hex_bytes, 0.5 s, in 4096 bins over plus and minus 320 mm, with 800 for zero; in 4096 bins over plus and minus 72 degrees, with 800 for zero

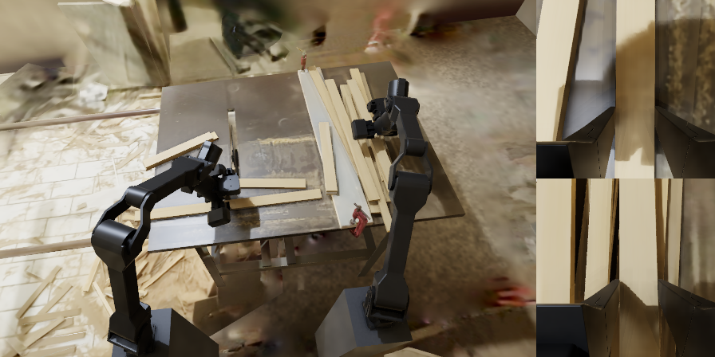R 335 854 728, -6 90 42, 99 1 13, 29. L -144 883 482, 34 93 10, 14 5 -99, 30. Camera 900, -2 84 54, 100 2 0

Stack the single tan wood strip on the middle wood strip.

8038038037FF8087FB6FE7FC8008057FF7F8803725
